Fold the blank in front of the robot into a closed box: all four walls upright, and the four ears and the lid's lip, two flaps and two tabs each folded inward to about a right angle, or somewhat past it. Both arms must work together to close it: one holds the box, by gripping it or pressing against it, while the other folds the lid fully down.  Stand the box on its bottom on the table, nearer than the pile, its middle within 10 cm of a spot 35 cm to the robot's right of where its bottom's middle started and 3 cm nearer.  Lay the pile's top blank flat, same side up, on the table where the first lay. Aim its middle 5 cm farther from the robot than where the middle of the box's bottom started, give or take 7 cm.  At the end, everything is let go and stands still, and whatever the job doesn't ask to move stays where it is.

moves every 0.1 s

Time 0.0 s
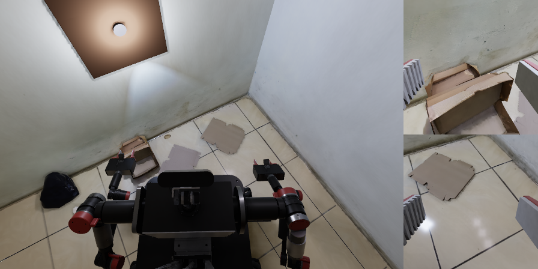C562 R583790363495562578600501506071e592773240 L385791376498538592600497503071e388777238

L504503502499501500500e500501503
R503499499 L518510506498504498500e501505509
R503499499 L534518513496507497500e502510519
L551524519494512497500e503514530
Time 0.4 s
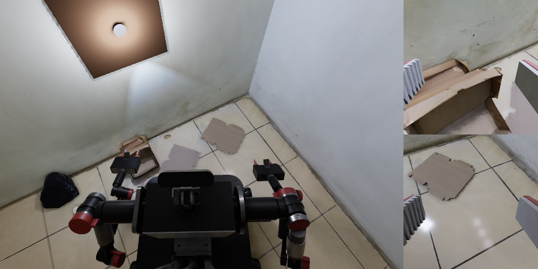C562 R583791363495562578600501506071e592773240 L394797380506543590600496495071e388780244

L568528521493517497500e503516540
L584527521492521498500e504517549
L595525518491525501500e505515558
L602521512492530504500e505511565
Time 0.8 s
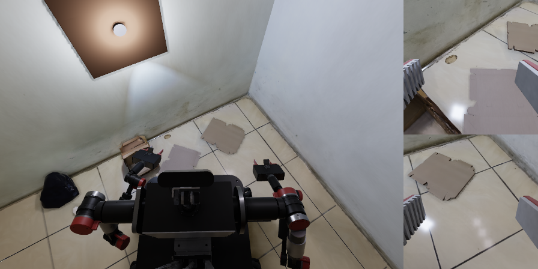C562 R583791363495562578600501506071e592773240 L431810390534555576592495462071e389786266

L603520502493534508500e506506569
L597516492494536511500e507499573
L584516484495538515500e507492575
L565519478496539519500e507484574
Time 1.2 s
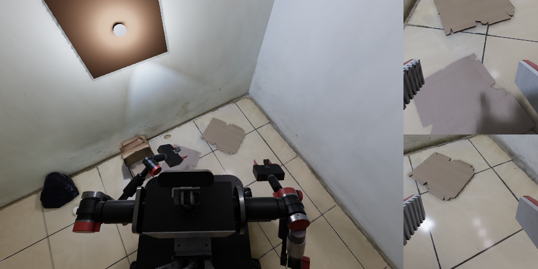C562 R583791363495562578600501506071e592773240 L469819386555571543558504419071e390785296

L544519475497538522500e507477571
L521518479498536524500e507471567
L501517483498533525500e507467561
L483514491498529526500e506463554
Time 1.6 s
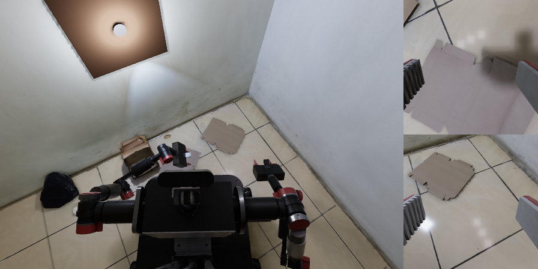C562 R583791363495562578600501506071e592773240 L474828379539591513506511401071e392772324

L470507499499525525500e506462547
L464502504499520523500e505464539
L464497507498516520500e505466532
L468494508498512516500e504472523
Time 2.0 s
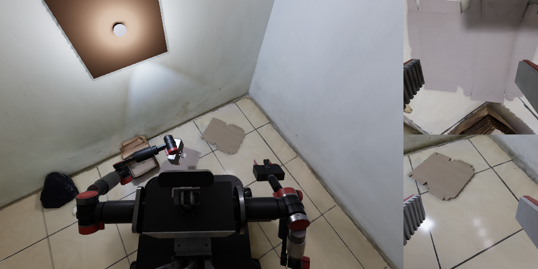C562 R583791363495562578600501506071e592773240 L459829380508600502474504403071e393758340

L475494507499508512500e503480516
L486496503499504507500e502488508
L497498500e501496503
L501500498
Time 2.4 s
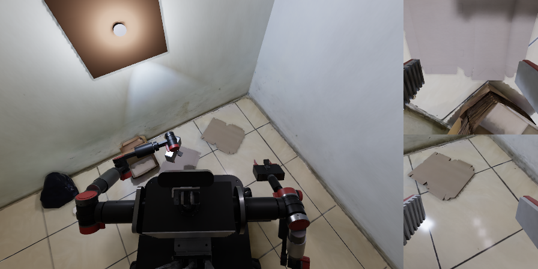C562 R583791363495562578600501506071e592773240 L453827382499600500469500405071e394753344

L502501497
L502501497
L502501497
L501501497
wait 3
L499505496499500500489
L499510493498500500489
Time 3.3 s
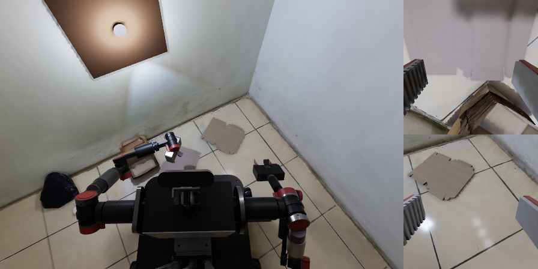C562 R583791363495562578600501506071e592773240 L453828381499600500469499405064e394753344

L498511492498500501495e506516488
L498511491498501501500e507520484
L499511490
L498511491498500501500
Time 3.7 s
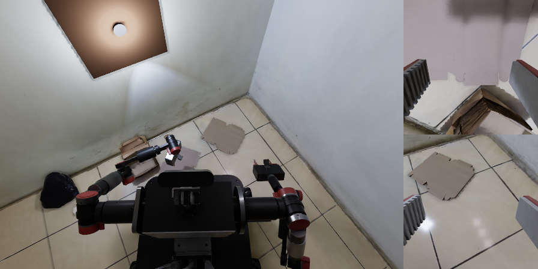C562 R583791363495562578600501506071e592773240 L452833378498600497468496405062e396759339

L497511492
L499507495e509515485
L499507494498500500500e512518482
L499510491
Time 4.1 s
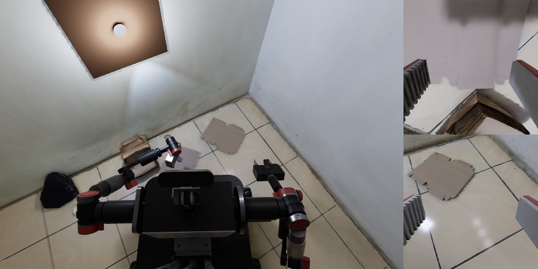C562 R583791363495562578600501506071e592773240 L452836375498600494468494405061e399764334

L498511491498500501500
L497511491498500501500
L498511491498500501500e510512484
L498511492498501501500e513513482
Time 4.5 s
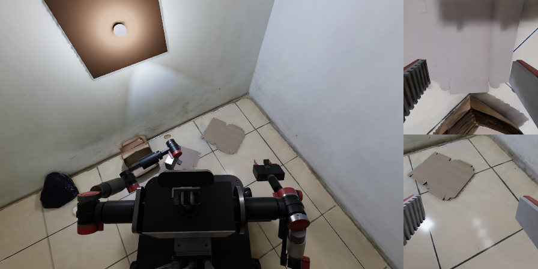C562 R583791363495562578600501506071e592773240 L450841371496600492468491406061e401767331

L499511491498500500500
L499507494
L498507495498500501500
L498510493e508506491
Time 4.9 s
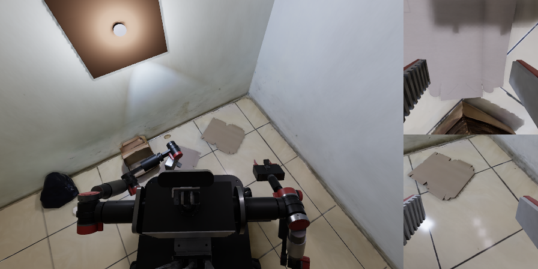C562 R583791363495562578600501506071e592773240 L449845368495599489468488406061e403770328

L498511492498500501500e508508488
L498511491
L498511491498500500500
L497511491498500501500
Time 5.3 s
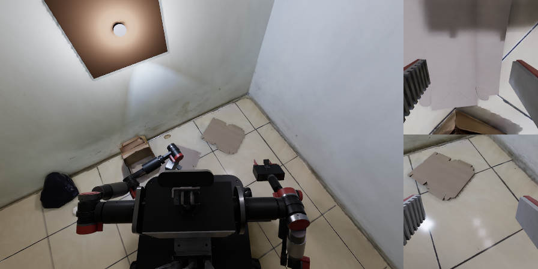C562 R583791363495562578600501506071e592773240 L449849364494599486468485407061e405772324

L498509492498501501500
L499507495
L499506496e506504493
L499507495499500500500e506504492
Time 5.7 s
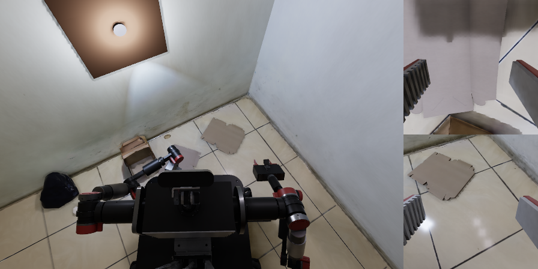C562 R583791363495562578600501506071e592773240 L448853362494599484467483407061e405773322

L499507494
L499506495499500501500
L499506496
L499505496499500500500
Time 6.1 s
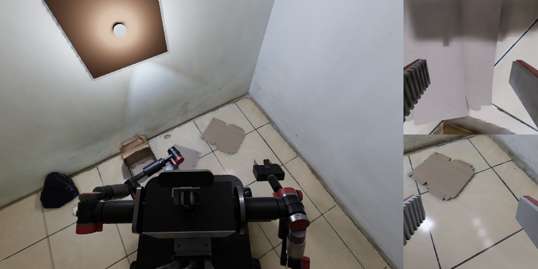C562 R583791363495562578600501506071e592773240 L448855360493598482467481407061e406774321

L499504496
L499504497499500501500
L499504498
L499503498
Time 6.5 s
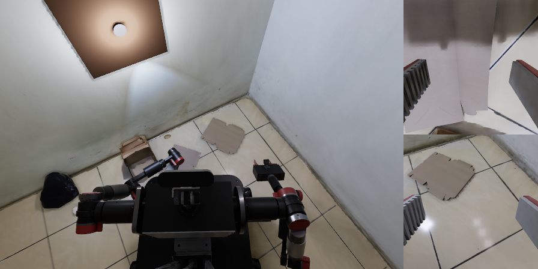C562 R583791363495562578600501506071e592773240 L447857358492598481468479408061e407774321

L499503497
L499503497499500500500
L500503498
L500503498
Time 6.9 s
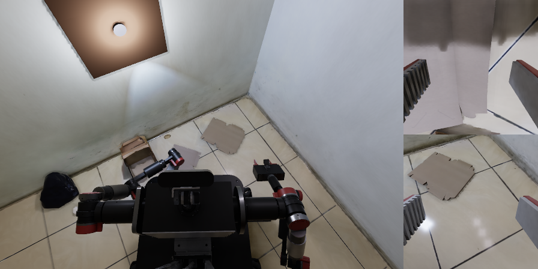C562 R583791363495562578600501506071e592773240 L447858357492598480468479408061e407774320

L499503498
L499503498499500500500e505501496
L500503498e506501496
L500503497
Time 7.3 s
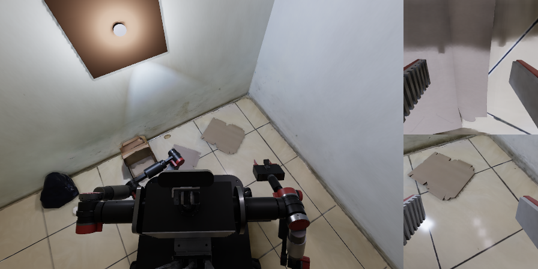C562 R583791363495562578600501506071e592773240 L447860357492598480467478408061e408775319

L499503498
L500502499
hold
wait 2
L499505499
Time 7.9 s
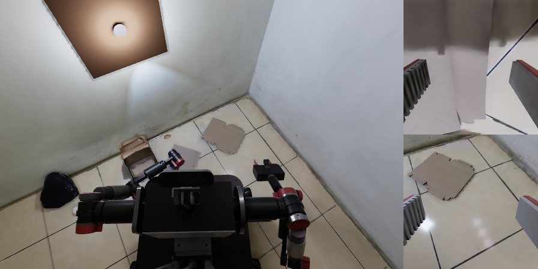C562 R583791363495562578600501506071e592773240 L447861356492598480467478408061e408775319

L499511498
L499514497
L499510497
L499509497
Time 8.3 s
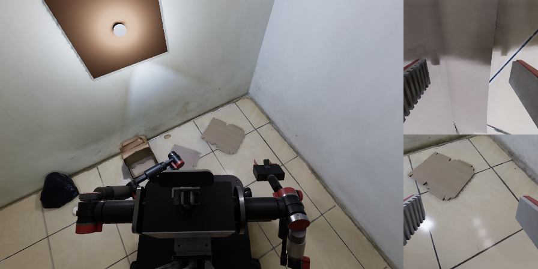C562 R583791363495562578600501506071e592773240 L447866355492598479468478408061e408775318

L499512498
L499514497
L499510498
L502504505502500499500
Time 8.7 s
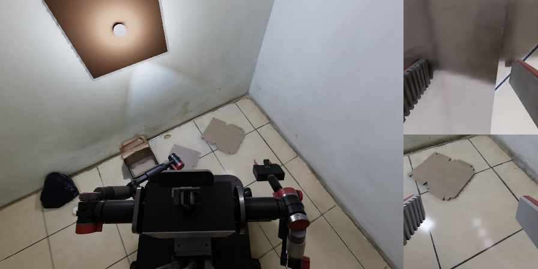C562 R583791363495562578600501506071e592773240 L446870354492598480468479408061e409775318

L504501511504500499500
L504501511504500499500
L504501509504500498500
L504501508504500498500
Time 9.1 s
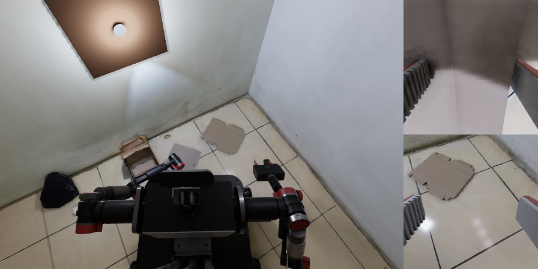C562 R583791363495562578600501506071e592773240 L448871359495599486467485407061e409775318

L503501507503500499500
L502501507502500499500
L503501507502500499500
L502501506502500499500
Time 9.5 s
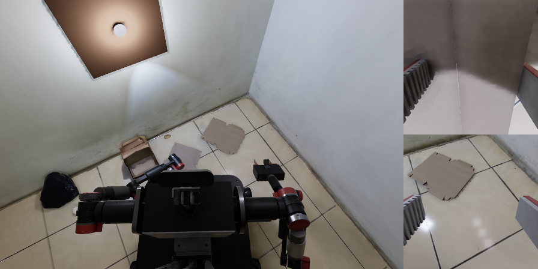C562 R583791363495562578600501506071e592773240 L450871361496599489466488407061e409775318

L502501506502500499500
L502500504
L501500504502500500500
L502501504
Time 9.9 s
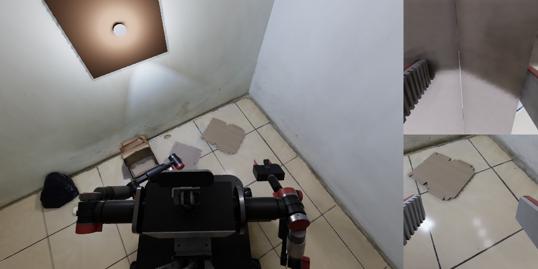C562 R583791363495562578600501506071e592773240 L450872363497600492466491406061e409775318

L502501503502500499500
L502500504
L501501503
L501500504501500500500
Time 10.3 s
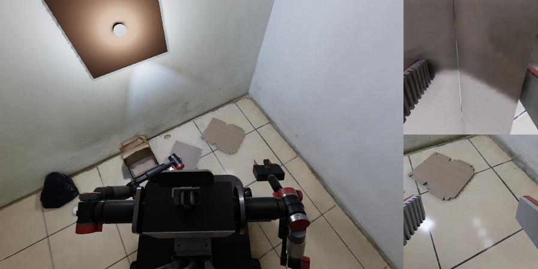C562 R583791363495562578600501506071e592773240 L450872365497600494466493406061e409775318

L502500504502500499500
L502500504
L502500503502500499500
L501500504
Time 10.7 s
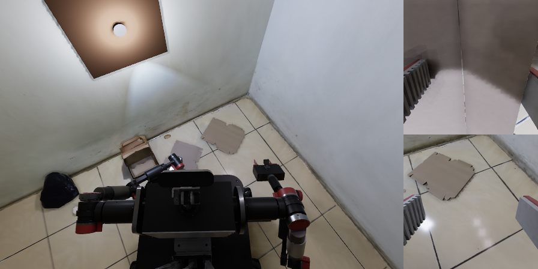C562 R583791363495562578600501506071e592773240 L451871367499600497466497406061e408775318

L501501503
L501500502
hold
hold
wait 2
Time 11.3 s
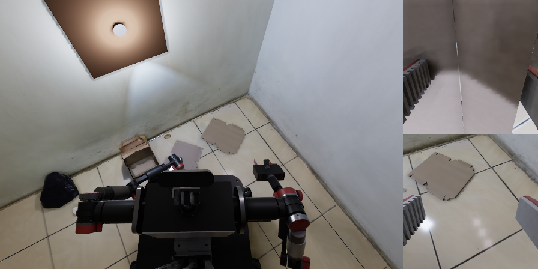C562 R583791363495562578600501506071e592773240 L451872367498600497466496406061e408775318

L500500500501500500471
L500500500501500500471
L500501500500500500481
L500500501500500500493
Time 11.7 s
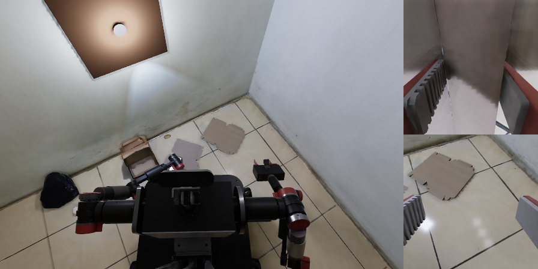C562 R583791363495562578600501506071e592773240 L451872367498600497466497406035e408775318

hold
hold
hold
hold
L501497502500500500482
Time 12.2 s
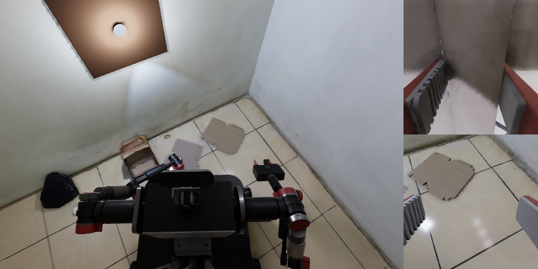C562 R583791363495562578600501506071e592773240 L451872368498600498466497406030e408775318

L502493504501500500482
L502492505501500500482
L502493505501500499489
L502493505501500499487
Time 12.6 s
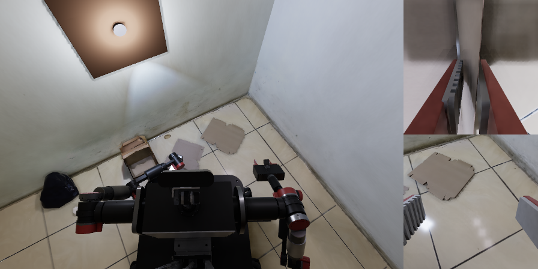C562 R583791363495562578600501506071e592773240 L453869369499600499466499406005e408775318

L501494505500500500491
L501495504
L502496503
L501498502
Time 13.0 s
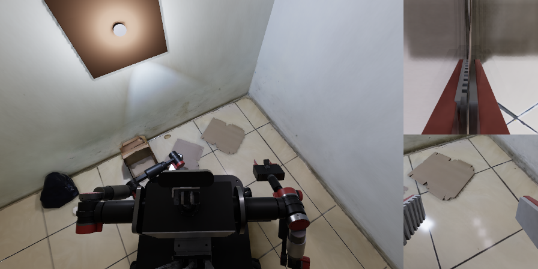C562 R583791363495562578600501506071e592773240 L453867371499600499466499406001e408774319

hold
L500500500501500500514
L500500500501500500508
hold
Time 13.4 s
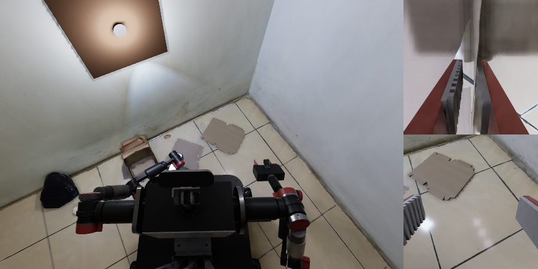C562 R583791363495562578600501506071e592773240 L453866372500600500466500406009e408774320

hold
hold
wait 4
L500502500
L500504500
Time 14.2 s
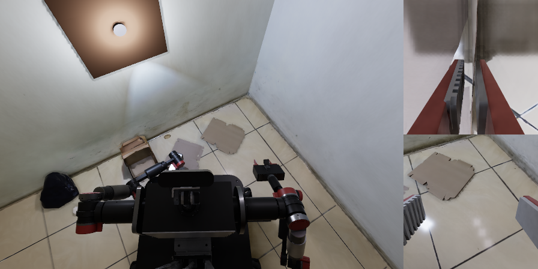C562 R583791363495562578600501506071e592773240 L453867372499600500466500406008e409774320

L500504500
L500504500
L500504500
L500503500
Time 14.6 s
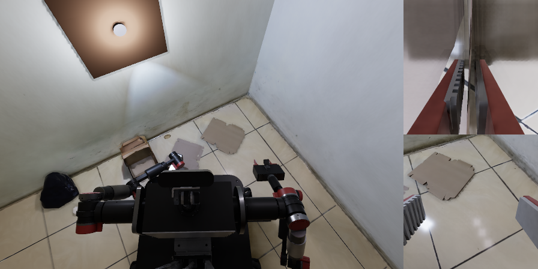C562 R583791363495562578600501506071e592773240 L452869371499600500466500406008e409774320

L500503500
L501503500
L500504500
L500504500
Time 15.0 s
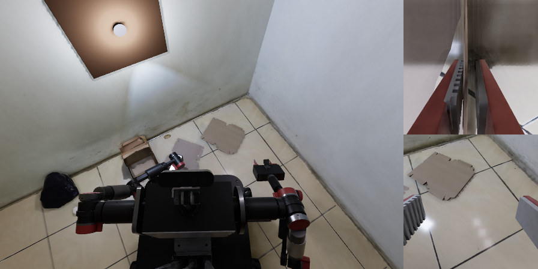C562 R583791363495562578600501506071e592773240 L453871371499600500466499406008e409774320

L500504500
L500503500
L501502500500500500492
L501501500500500500492
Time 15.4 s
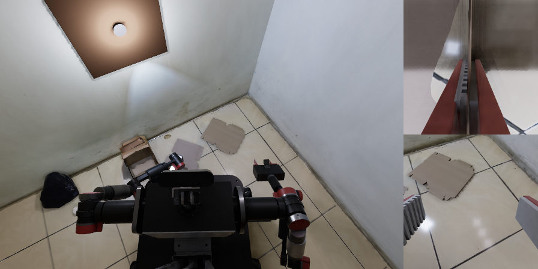C562 R583791363495562578600501506071e592773240 L453872371499600500466499406001e410774320

hold
hold
hold
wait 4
R495498502502497500500 L500494502
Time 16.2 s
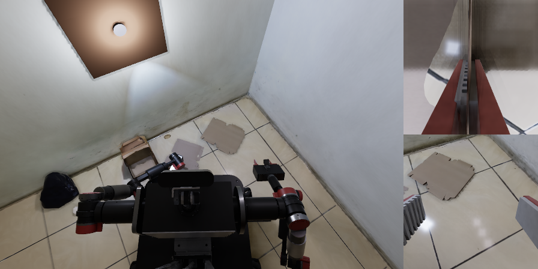C562 R582790363495562578600501506071e593773240 L453871371499600500466499406001e410774320

R490496504504494500500 L500488505
R489495504504493501500 L499487506
R490495504503493501500 L500489505
R490496504504494500500 L499489505
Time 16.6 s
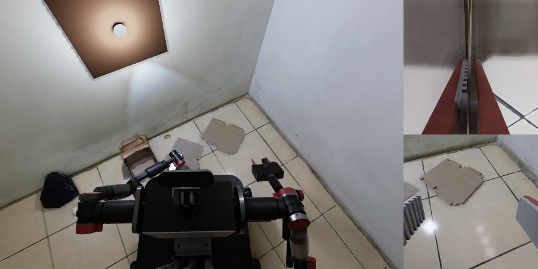C562 R578788365486557581599501516071e599771238 L453866373499600500466500406001e409773321

R490496504504494500500 L499487505
R490495504504493501500 L500487505
R490495504504493501500 L500489505
R490496503504493500500 L500488505
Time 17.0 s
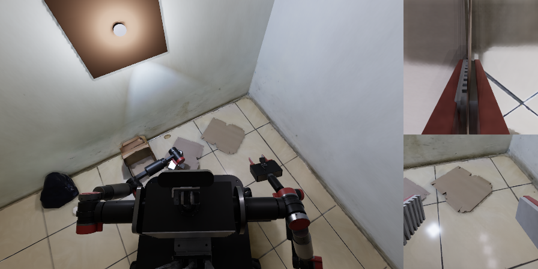C562 R574786366477552583596501526071e605769238 L453861375499600500466500406001e409772322

R489495504504493500500 L500487505
R489495504504493501500 L499488505
R490496504504494501500 L499488505
R492497503501496504500 L500488505
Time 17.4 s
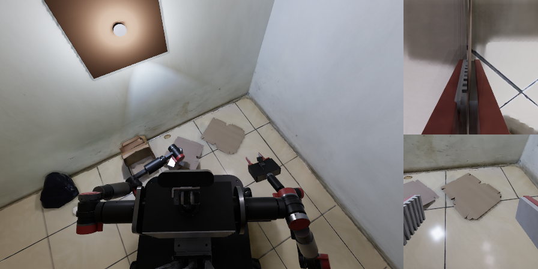C562 R569784367468547582594501535071e611767239 L453856378499600500466500406001e408771324

R492498503499498507500 L500488505
R492498503499499508500 L500487505
R493498502499498508500 L500488505
R493498502499498509500 L500488505
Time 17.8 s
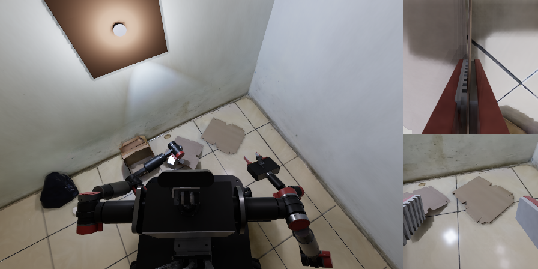C562 R566784368460544580592513538071e614767241 L453850380499600500466500406001e408770326

R492498503499499509500 L500487506
R492498503499499508500 L500487506
R493498503500498508500 L500488505
R492498503500498508500 L500488505
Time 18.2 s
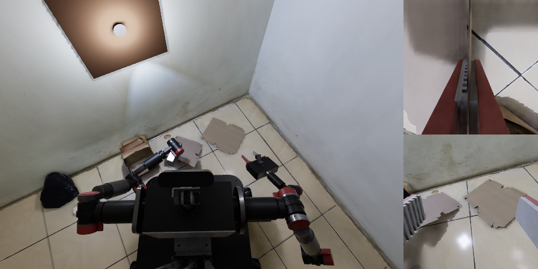C562 R562783369453540579588525540071e615768243 L452845382499600500466500406001e408768328

R492498503499499509500 L500488505
R492498503499498509500 L500488505
R492498502499498508500 L500488505
R492498502499499508500 L501488504
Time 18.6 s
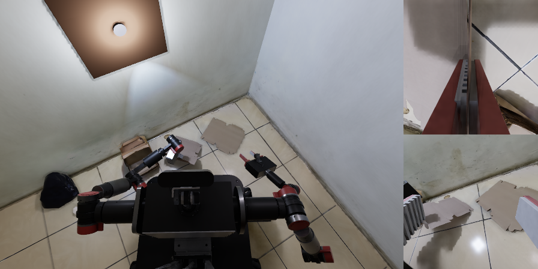C562 R558782370446535577583537541071e616768245 L452840384499600500466500406001e408767330

R491497503499498510500 L502487503500499500500
R491497504499498511500 L503486503501498499500
R494498503499499507500 L502491502
R494499502497498506500 L502492501
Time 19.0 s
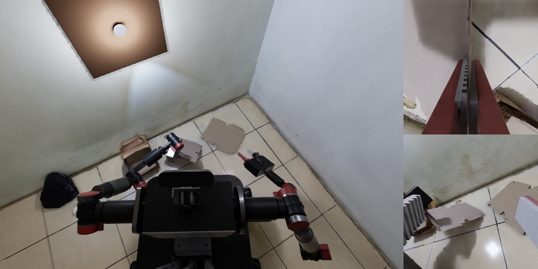C562 R555781372440530575577549542071e615770247 L454835385500600501467501405001e409766330

R493500502495497509500 L504488502501499500500
R492500502495497510500e495507509 L505487502502498500500
R495500501497499506500e495505505 L502493501
R495499502497499506500 L502492501501499500500
